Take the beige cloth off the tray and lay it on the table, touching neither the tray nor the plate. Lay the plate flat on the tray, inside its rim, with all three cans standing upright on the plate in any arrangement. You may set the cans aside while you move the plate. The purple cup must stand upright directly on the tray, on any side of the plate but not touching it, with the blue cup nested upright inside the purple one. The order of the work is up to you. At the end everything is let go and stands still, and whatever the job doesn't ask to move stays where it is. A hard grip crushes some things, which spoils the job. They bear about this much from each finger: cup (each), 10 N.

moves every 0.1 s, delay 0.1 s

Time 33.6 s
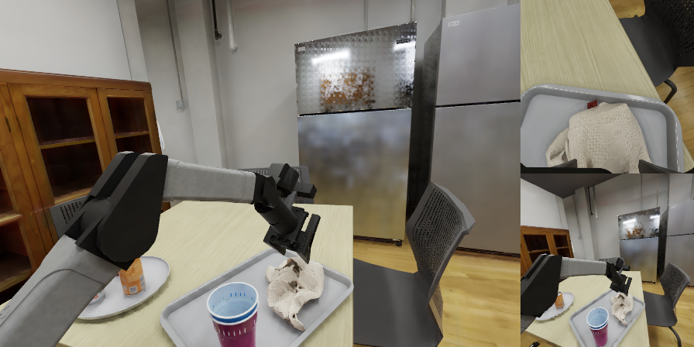C513 R520589398543576549575500434068

R499529501
R496525497
R493530493497499502500
R492533492496499503500
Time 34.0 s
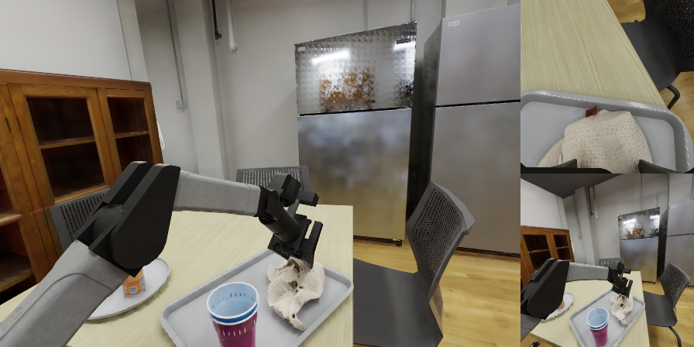C513 R522593401545573551575500434068

R491533491495499503500
R491532490495499504500
R491534489494499504500
R490535489494499504500
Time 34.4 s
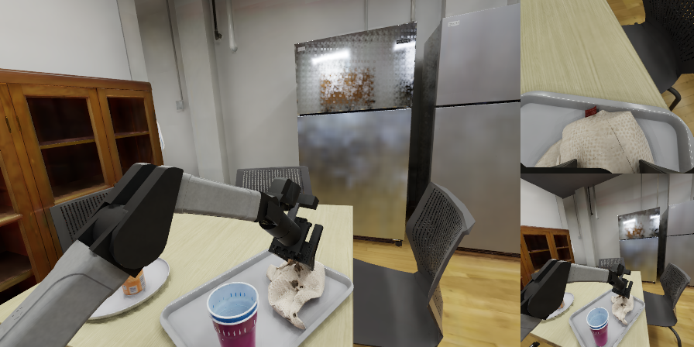C513 R523595402546572552575500434068

R490537488493500504500
R489540487493499505500
R488541487493499505500
R488541486492499506500
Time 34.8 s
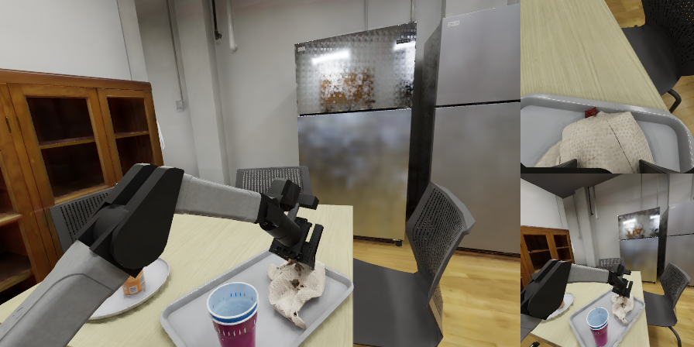C513 R523595403547570553575500434068

R487541485492499506500
R487540485492499506500
R487540485492499506500
R487540485492500506500
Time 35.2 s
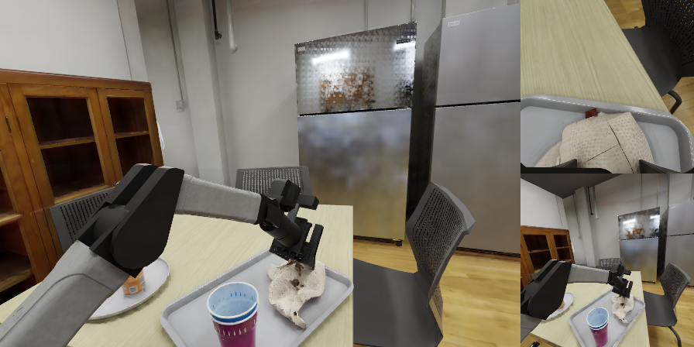C513 R523595403547570554575500434068

R487540485491500506500
R487540485491499506500
R487540485492499506500
R487540485492499506500
R487540485491499506500
R487540485491499506500
R487540485491499506500
R487540485491499506500
R487540485491499506460
R487540485492499506460
R487542483491500506460
R486542483490500506460
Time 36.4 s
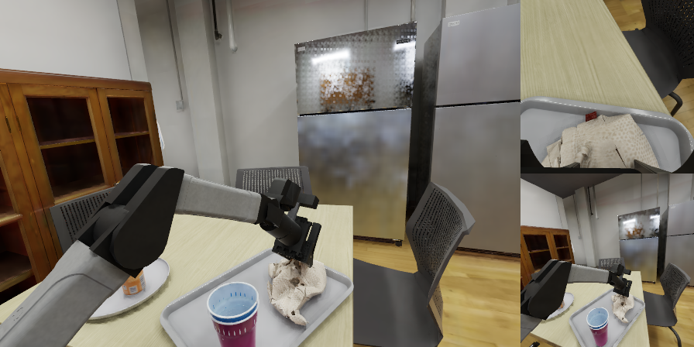C513 R523595403547569555575501434051

R487540483490499506460
R487540483490499506460
R487540483490500506490
R487540483491500506490
R487540483491500506490
R486540483490500506490
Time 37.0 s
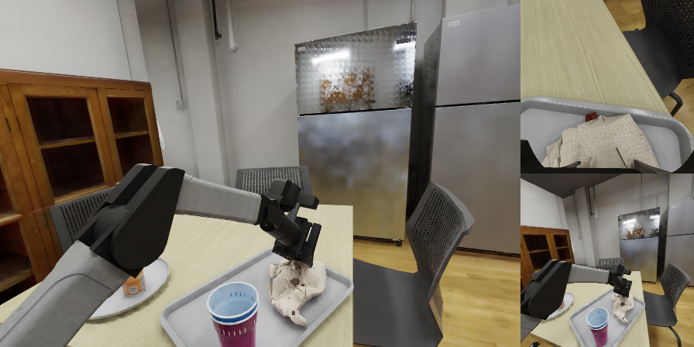C513 R524595403547569555575501434051

R486540483490500506490
R486540483490499506490
R486540483490499506490
R486540483490500506490
R492516490493500504490
R498492496496500502490
R499470498499500499490
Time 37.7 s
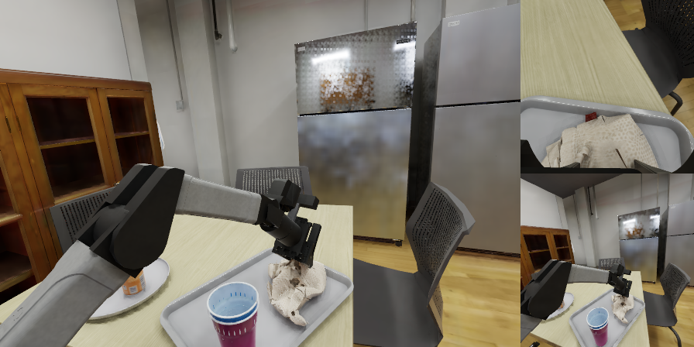C513 R523595403546571554575501434051

R502451502503500495490
R503432502506500493490
R504409503510500490490
R506412506511500489490
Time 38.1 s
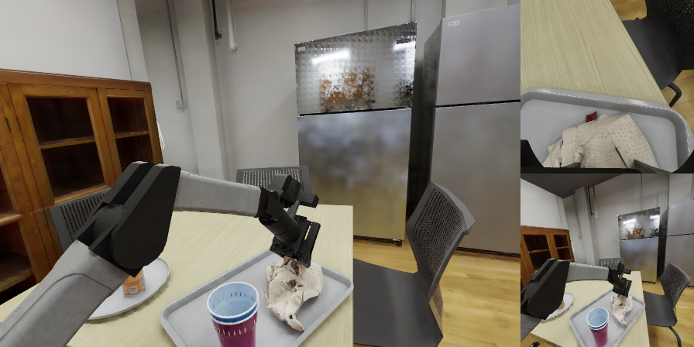C513 R521593401544574551575501434051

R507420507511500489490
R500414510512499489490
R498427509510499490490
R493412513512499489490
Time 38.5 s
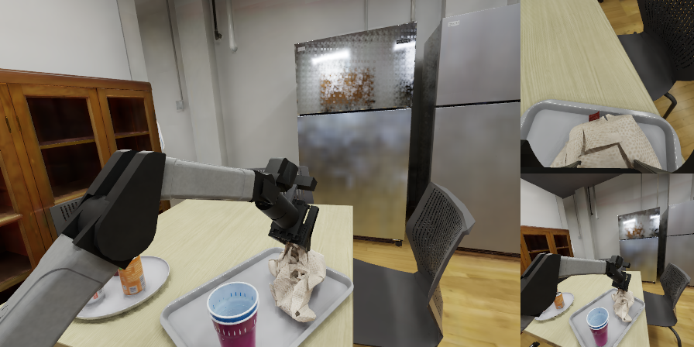C513 R522582401547570554575501434051

R495418511511500489490
R496425511511500490490
R482422521513496490490
R483431518512496491490
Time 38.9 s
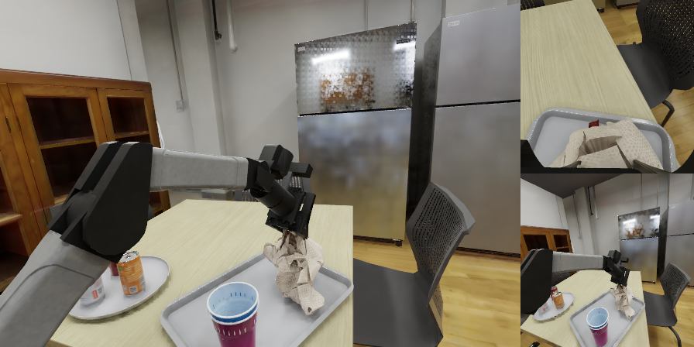C513 R521574403548567556576500435051

R471423526514493491490
R476429520512494492490
R472433522513494493490
R469437524513494493490
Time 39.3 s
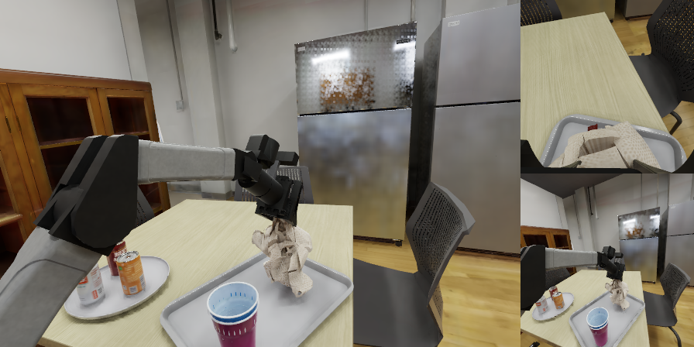C513 R514567409547563562579500439051

R464438527513493493490
R469443520511494494490
R467446520512494494490
R466447521513494494490
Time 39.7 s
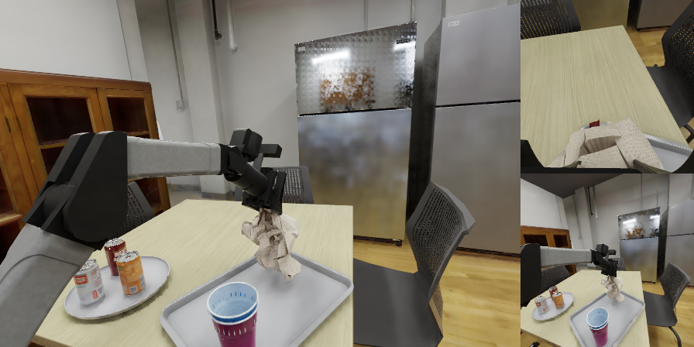C513 R506563417545558568583501444051

R461449522512494495490
R468453516510495496490
R466455518511494495490
R466455519512494495490
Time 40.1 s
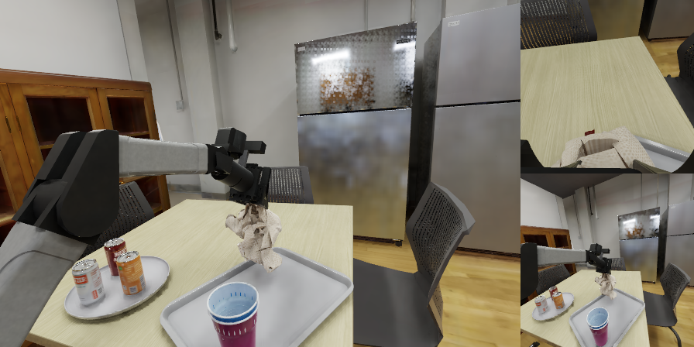C513 R497560425541553574587502450051

R462457521512493495490
R469458514510495496490
R466460516510494496490
R465463518511494496490
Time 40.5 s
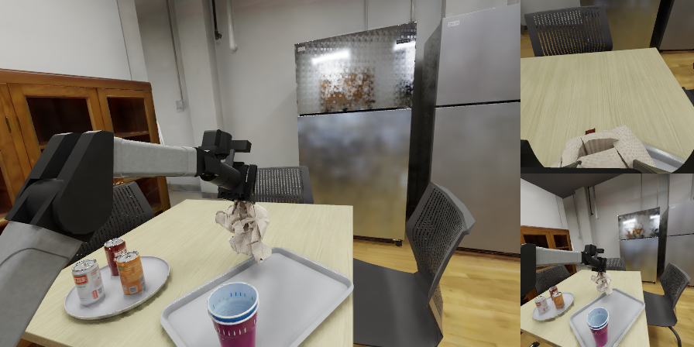C513 R488558432538547580590503456051

R462465521512493496490
R468470514509495497490
R467477515508494497490
R467482518508494497490
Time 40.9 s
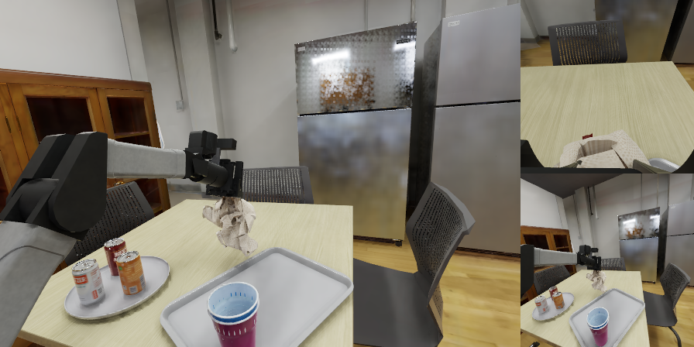C513 R478556440533540585593503462051

R464486521509493497490
R470492515506495498490
R468504516503494498490
R468513518503494498490
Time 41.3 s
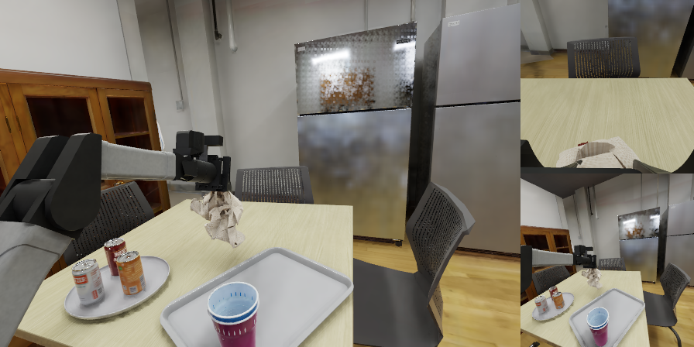C513 R469552446529531590595503468051

R466517522504494498490
R472510516503495498490
R471509515503495498490
R472505518505495497490
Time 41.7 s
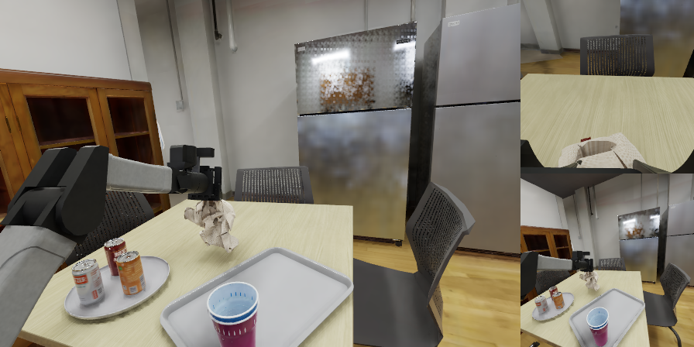C513 R460560452524530592596503474051

R470507521507495497490
R475503517505496497490
R474502518505495497490
R474496521508495496490
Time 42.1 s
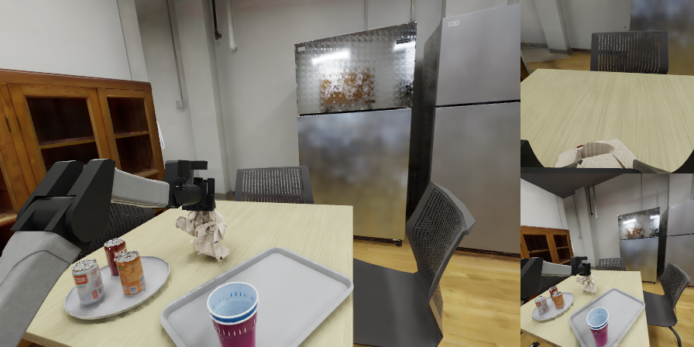C513 R453569457519529594598503479051

R472495525510495495490
R477493518508496496490
R476499518507495496490
R478500519507495497490
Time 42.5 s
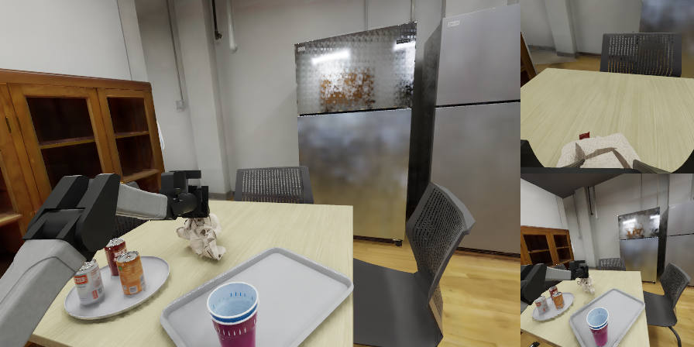C513 R446575463516524596599502483050

R478501521508495496490
R480498516506496497490
R484497513505497497490
R489492512506498498490
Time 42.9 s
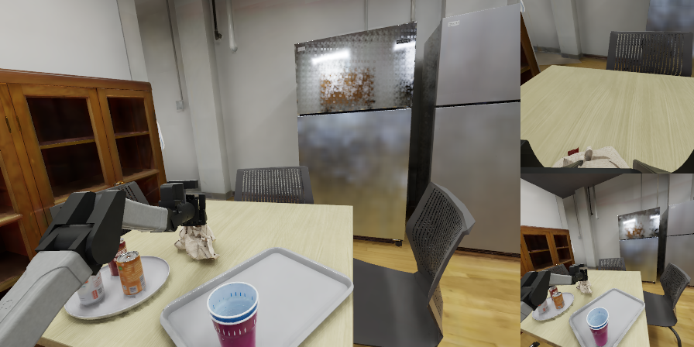C513 R442583467513522597599502486050

R493491512506498498490
R494492510505498498490
R494493509504498498490
R494493508503499498490
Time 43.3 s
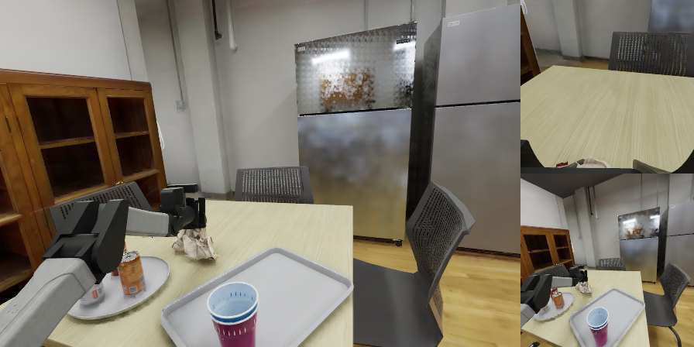C513 R441586470513519597599502487050

R494496507503499498490
R494498506502499498490
R493500505502498498490
R493500504
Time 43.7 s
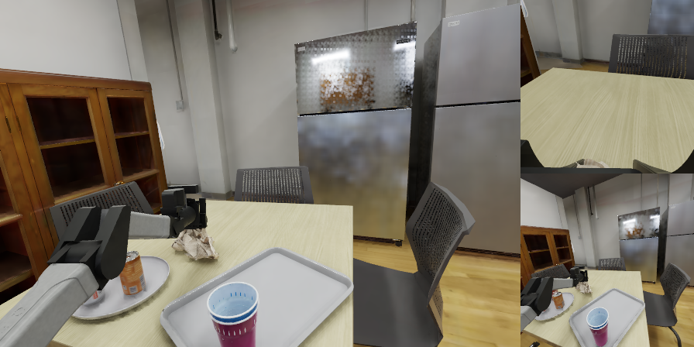C513 R441586472513517598599502487050

R493499503
R493499502
R493499502
R493499502
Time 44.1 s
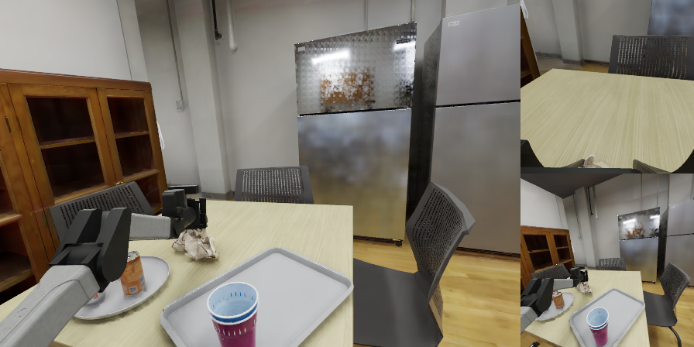C513 R441586472513517598599502487050

R493499502
R494499501
R494499501
R495500501
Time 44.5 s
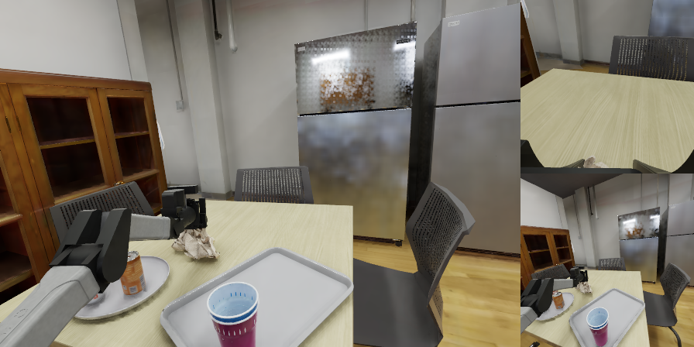C513 R441586472513516598599500487050

R496500501
R498500500
hold
hold
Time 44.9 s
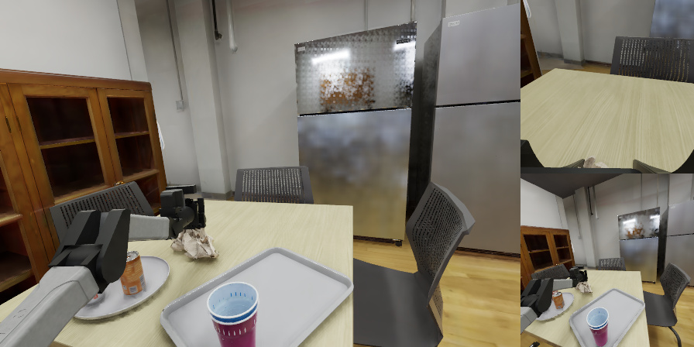C513 R440586473512516598599500488050

hold
R500500500500500500524
R500500500500500500524
R500500500500500500522
hold
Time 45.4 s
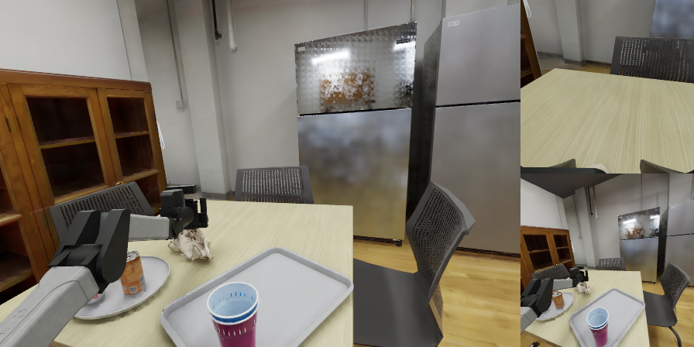C513 R440586473512516598599500488073

hold
hold
R502499500
R502499500
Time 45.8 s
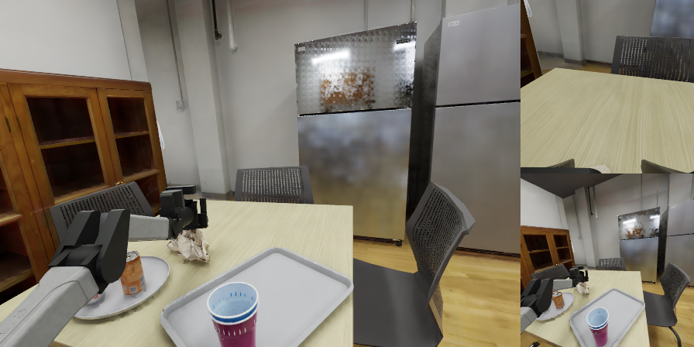C513 R439586473512516598599500488073

R502493498
R501486497
R501469492
R501448488
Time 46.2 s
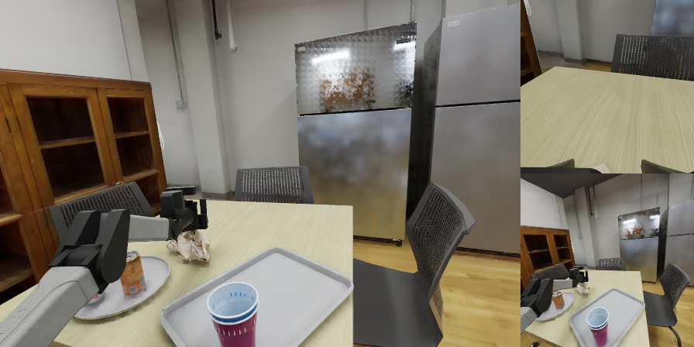C513 R439588472512518598599500488073

R500427486
R501430491504501500500
R501416492507501500500
R501429494507501500500
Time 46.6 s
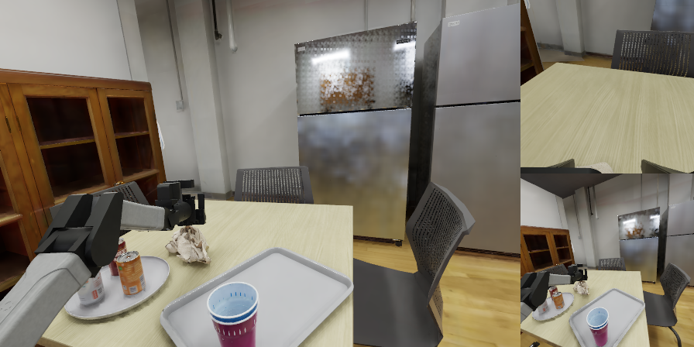C513 R439581468511523597599500488073

R497436483505500500500
R493442472502499500500
R492447474
R488447471501498499500
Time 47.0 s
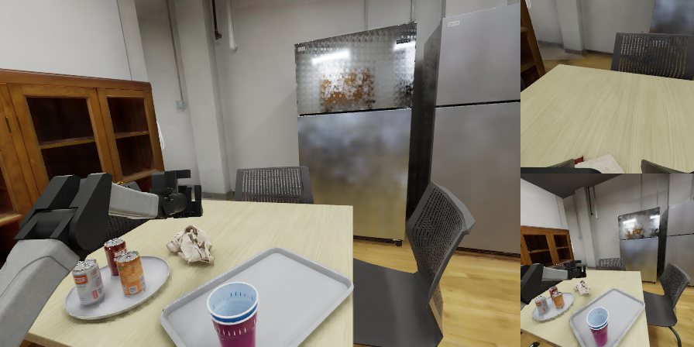C513 R438574462511526596599500488073

R485452466499497499500
R483457460496496499500
R482460458496496499500
R482462458497496499500
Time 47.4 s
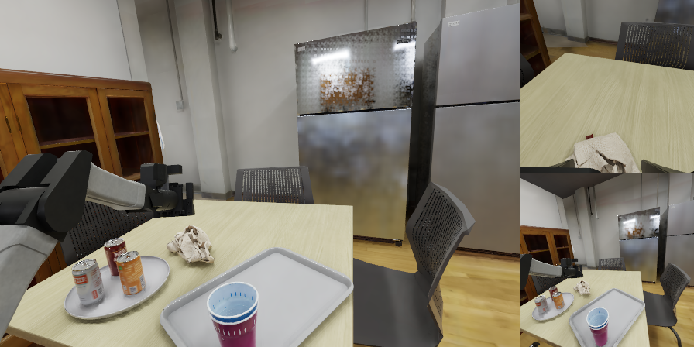C513 R433571451509535593600499491073

R482465458497496499500
R487466471500497500500
R488468471500497500500
R488471465498497500500
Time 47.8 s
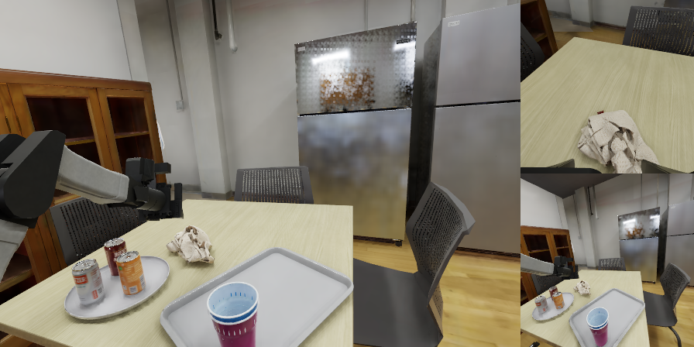C513 R428569440506543590600498495073

R485473457496497500500
R487468471500497499500
R486467472501497499500
R487471466499497500500
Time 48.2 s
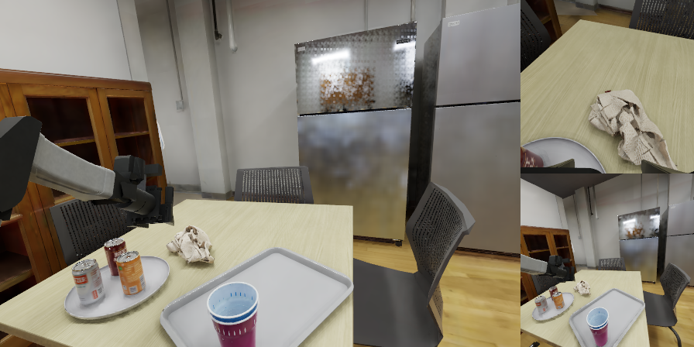C513 R423570429503552586600498498073

R486476457496497500500
R489474470
R488472471500497500500
R487476465498497500500
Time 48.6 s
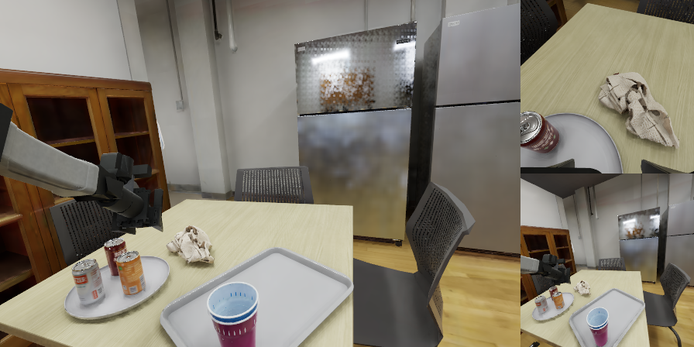C513 R419570418500559581600498501073

R485478458496497500500
R489476471
R489476471500498500500
R489479467498498500500
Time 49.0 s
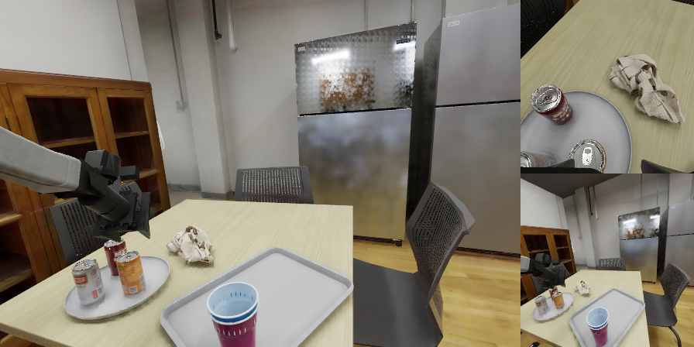C513 R414569407498566575600498505073

R489482466497498500500
R489482475499499500500
R491485480500499501500
R493489491
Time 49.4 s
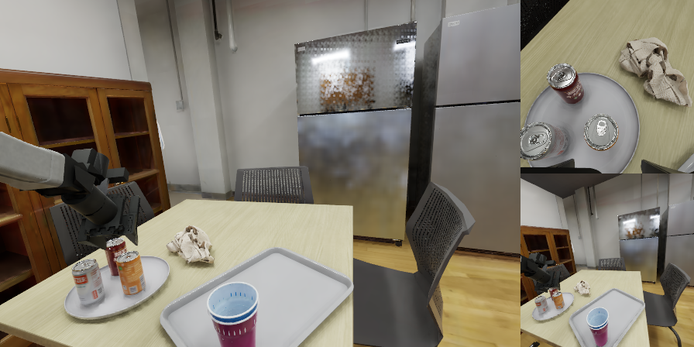C513 R410570398495572569600498509073

R496491500503501501500
R498492505504502501500
R499493508504502501500
R499496509503502501500
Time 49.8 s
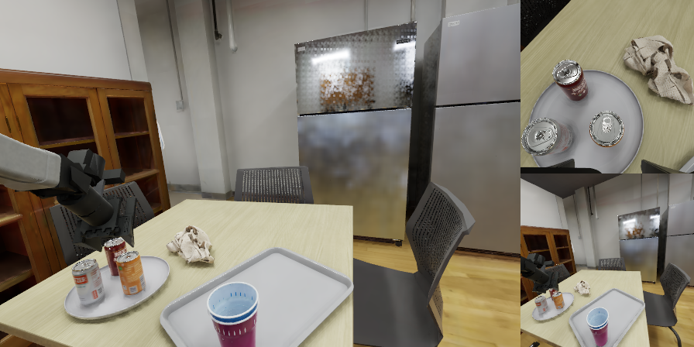C513 R408570398494572569600499510073

R499497507
R499494509503502501500
R499490511504502501500
R499489513505502501500
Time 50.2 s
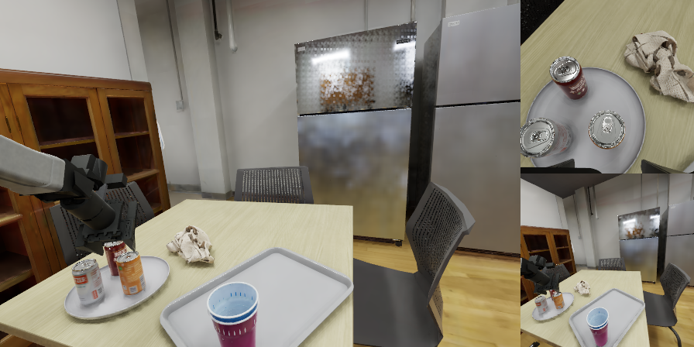C513 R408573398494574567600499510073

R499488513505502501500
R499486511505502501500
R499484509505502501500
R500484508505502501500
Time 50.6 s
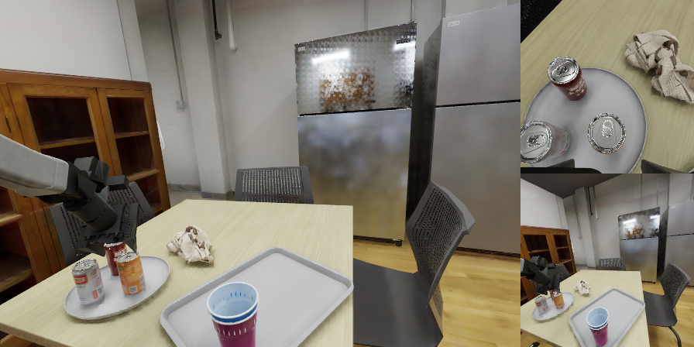C513 R408575400494574567600499510073

R500484508505502501500
R500484508505502501500
R500486507504502501500
R500489504503501500500
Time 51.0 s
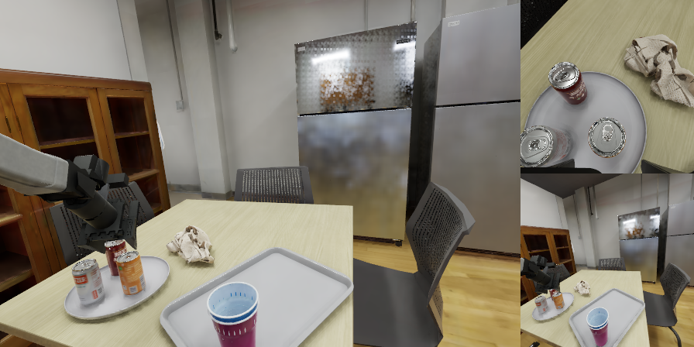C513 R408573401494572569600499509073

R501493502
R501495500
R501495500
R501495500
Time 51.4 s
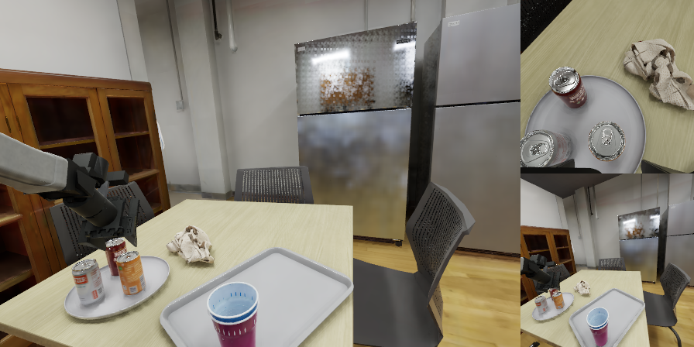C513 R408572402495571570600499508073

R500495500
R500495500
R500495500
R500496500
R500496500
R500497499
R500498499
hold
